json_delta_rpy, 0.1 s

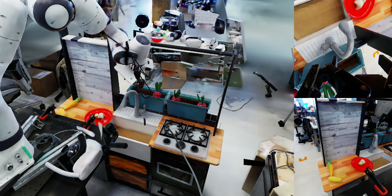R 619 -210 273, 25 35 -91, 26 88 41, 88. Camera -316 -713 927, 75 32 -58, 39 -92 0

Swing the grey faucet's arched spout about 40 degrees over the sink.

{"arm": {"position": {"x": 0.1, "y": 0.3, "z": -0.3}}}
